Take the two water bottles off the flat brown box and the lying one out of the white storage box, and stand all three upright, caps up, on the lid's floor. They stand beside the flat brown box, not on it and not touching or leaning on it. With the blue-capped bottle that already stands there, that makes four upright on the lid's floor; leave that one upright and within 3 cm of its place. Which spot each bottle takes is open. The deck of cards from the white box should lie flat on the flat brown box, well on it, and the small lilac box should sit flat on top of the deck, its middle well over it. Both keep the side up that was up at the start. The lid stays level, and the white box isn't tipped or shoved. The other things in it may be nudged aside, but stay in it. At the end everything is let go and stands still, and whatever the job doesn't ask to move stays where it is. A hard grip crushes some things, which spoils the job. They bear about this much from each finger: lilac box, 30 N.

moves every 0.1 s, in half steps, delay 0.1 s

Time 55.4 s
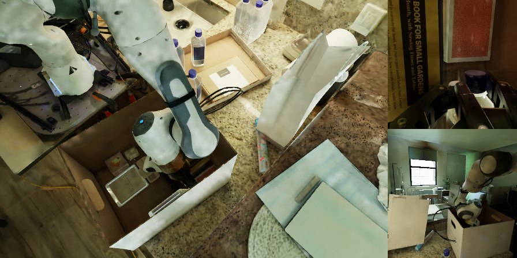C563 R501712299538589474557456431029e446567368

R492482510
R486460518
R481428534503500499490
R474398546
R476362566505494491490
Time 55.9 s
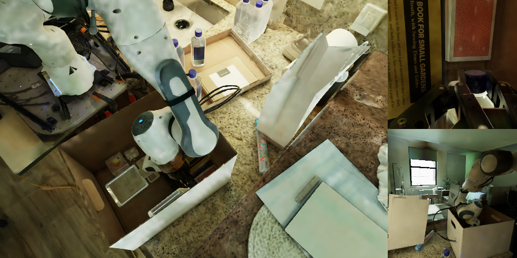C563 R500709301538589475558456431029e443563370

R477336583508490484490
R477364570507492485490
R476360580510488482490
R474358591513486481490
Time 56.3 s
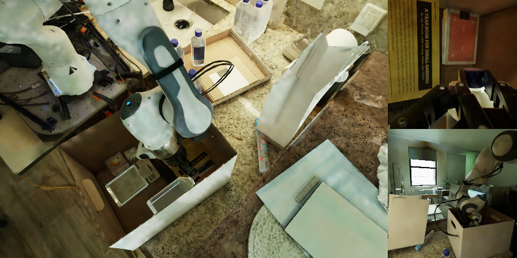C563 R500692308544587479558454433018e433550374

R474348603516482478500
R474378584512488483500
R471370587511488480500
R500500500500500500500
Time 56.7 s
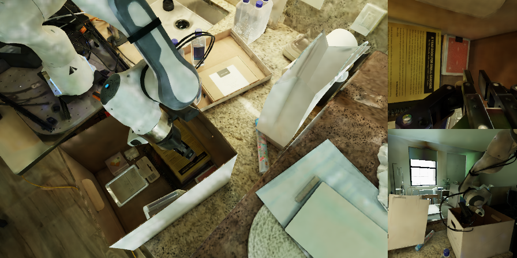C563 R499678317552584487560453435015e422540379

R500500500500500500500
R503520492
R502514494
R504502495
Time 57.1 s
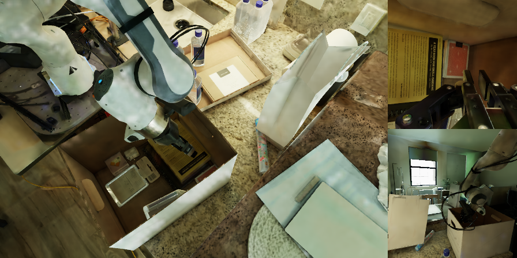C563 R499677319553584489560454435015e419538381

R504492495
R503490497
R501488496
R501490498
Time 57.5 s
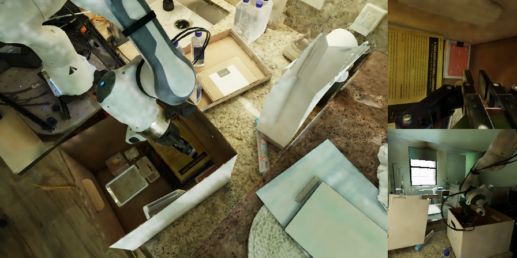C563 R499677318553584489560454435015e420539380

R499492497
R498492499
R496494499
R496494501
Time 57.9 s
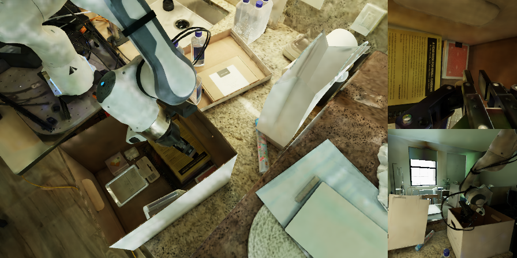C563 R500677318553584489560453435015e420539380

R497494501
R497496501
R497498503
R497500503
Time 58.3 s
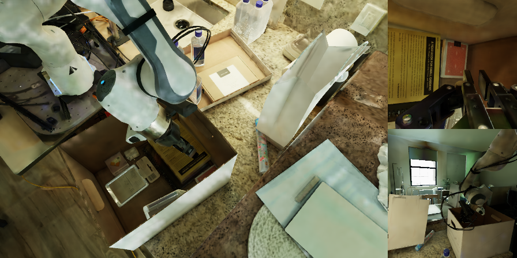C563 R500676318553584488560453435015e420539380

R497500503
R497500503
R493518489499506502500
R490536473499512504500
